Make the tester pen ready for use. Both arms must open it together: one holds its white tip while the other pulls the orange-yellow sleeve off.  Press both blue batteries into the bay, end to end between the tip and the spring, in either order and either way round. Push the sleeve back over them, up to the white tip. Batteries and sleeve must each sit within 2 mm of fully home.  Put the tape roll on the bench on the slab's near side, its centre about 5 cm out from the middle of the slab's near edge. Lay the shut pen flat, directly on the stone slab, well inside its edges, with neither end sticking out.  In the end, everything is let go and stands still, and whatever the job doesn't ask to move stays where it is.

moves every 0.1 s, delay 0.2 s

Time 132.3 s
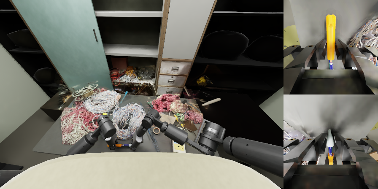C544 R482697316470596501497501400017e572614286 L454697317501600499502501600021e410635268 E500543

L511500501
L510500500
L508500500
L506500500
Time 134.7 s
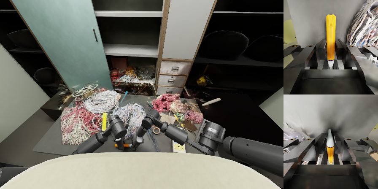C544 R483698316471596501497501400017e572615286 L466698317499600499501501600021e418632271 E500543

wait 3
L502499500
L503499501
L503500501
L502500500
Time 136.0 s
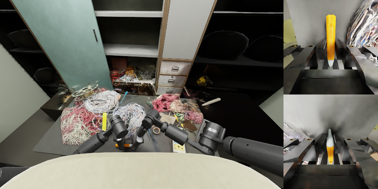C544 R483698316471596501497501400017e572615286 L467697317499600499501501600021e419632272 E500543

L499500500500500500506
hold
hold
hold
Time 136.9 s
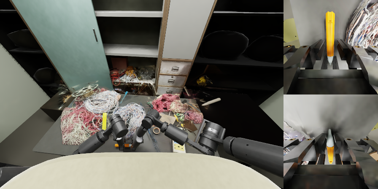C544 R483697316471596501498501400017e572615286 L468694317500600500501500600033e420631272 E500543

L500489500
L500495500
hold
hold
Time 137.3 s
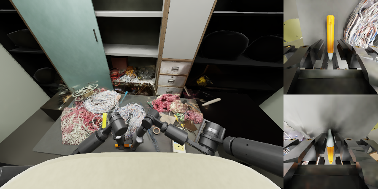C544 R483697316471596501498501400017e572615286 L468690317500600500501500600033e421630273 E500543

hold
L491499500e492501502
L468496502e471503505
L443492502499499500500e448502508
L431485501e437499509
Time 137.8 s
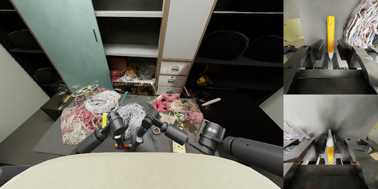C544 R483697316471596501498501400017e572615286 L463689317501600500501500600033e414630274 E500543

L436482500500501501500e441495507
L457486499e460494504
L482494499e483497501
L496499500
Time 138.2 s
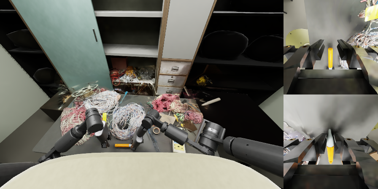C544 R483697316471596501498501400017e572615286 L438683317500600499501501600034e396630277 E500543

hold
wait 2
R507487507499501501490e507499505
R524459521499505501490e521496514
R540439531500507500490e530493520
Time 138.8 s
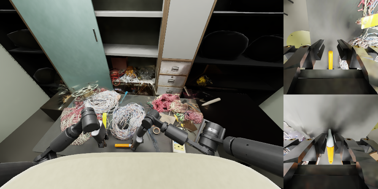C544 R483695316469595500497500400017e574614287 L437682317500600499501501600034e392629277 E500543

R537449525501505500490e525493516
R518478511e512497507
R504497502
hold
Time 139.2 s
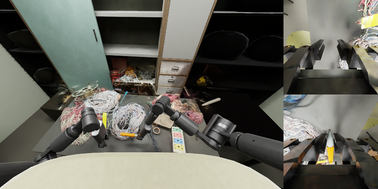C544 R496676326470595504490500401017e582612292 L437682317500600499501501600034e392629277 E500543

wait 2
R512503510499502500490e507500502
R543511535498507499490e527500507
R582517563498513499490e550498510
R610514580499518499490e565494510
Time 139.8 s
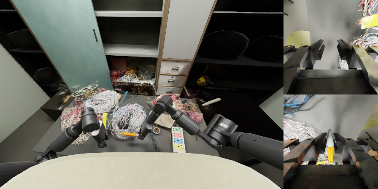C544 R503679331470595503486498401017e589612293 L437682317500600499501501600034e392629277 E500543

R622505580501519500490e568489507
R610495567503517501490e559488503
R574493542502512501490e538490500
R529495516501505500490e514495500
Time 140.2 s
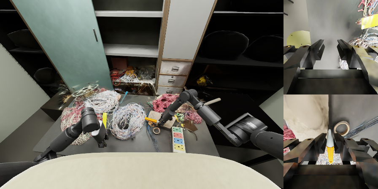C544 R550681363471595512461500408017e610609296 L437682317500600499501501600034e392629277 E500543

R506498503
hold
hold
hold
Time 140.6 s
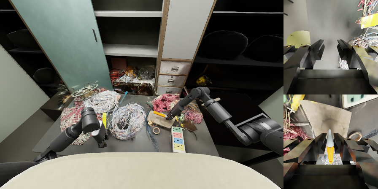C544 R557680367472595514458500409017e617608296 L437682317500600499501501600034e392629277 E500543

R499504500
R499508500
R500508500
R500508499
R500507499
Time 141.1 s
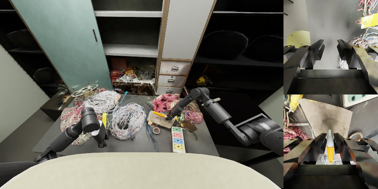C544 R557682367472595514457500409017e617608296 L437682317500600499501501600034e392629277 E500543

R500506500
R500505500
R500504500
R500504500
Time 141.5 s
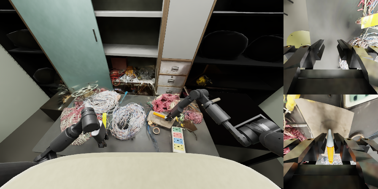C544 R557684367472595514457500409017e616609295 L437682317500600499501501600034e392629277 E500543

R499504499
R499504499
R500504500
R500504500
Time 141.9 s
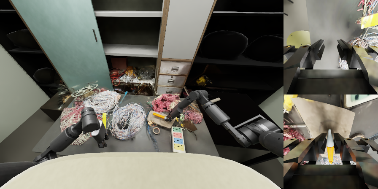C544 R557686367472595514457500409017e616609295 L437682317500600499501501600034e392629277 E500543

R500503500
R500503500
R500504500
R500503500
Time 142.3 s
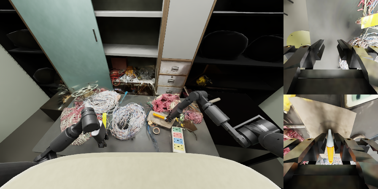C544 R557687367472595514457500410017e616610294 L437682317500600499501501600034e392629277 E500543

R500503500
R500503500
R500503500
R500503500
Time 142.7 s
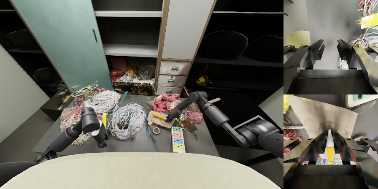C544 R557688367472595514457500410017e616610294 L437682317500600499501501600034e392629277 E500543

hold
hold
hold
hold
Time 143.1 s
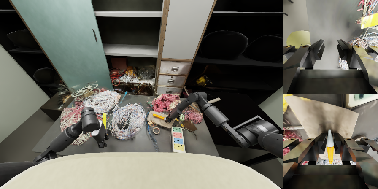C544 R557689367472595514457500409017e615610294 L437682317500600499501501600034e392629277 E500543

R500500500500499500522
R500500500500499500522
R500500500500500500520
R500500500500500500506
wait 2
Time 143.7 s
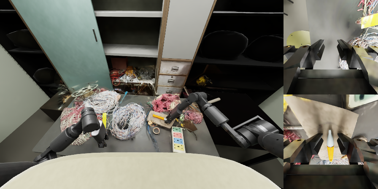C544 R557689367472595514458501409037e615610294 L437682317500600499501501600034e392629277 E500543

hold
R500494500
R500488500
R501485501
R501491501
R500491501
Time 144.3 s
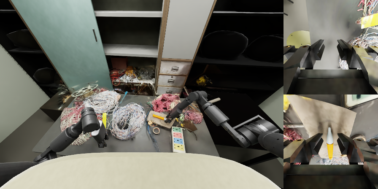C544 R556686367472595513459501409037e616610295 L437682317500600499501501600034e392629277 E500543

R500488501
R501486501
R501486500
R501487501
